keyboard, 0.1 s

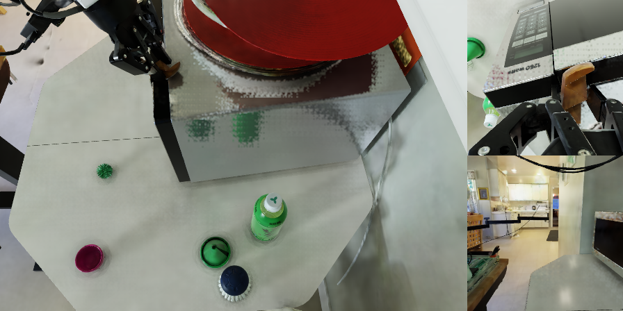R -130 422 392, 37 93 -7, 18 0 98, 31. Camera 743, 0 89 45, 100 0 0

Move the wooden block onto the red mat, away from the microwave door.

> r2 x30
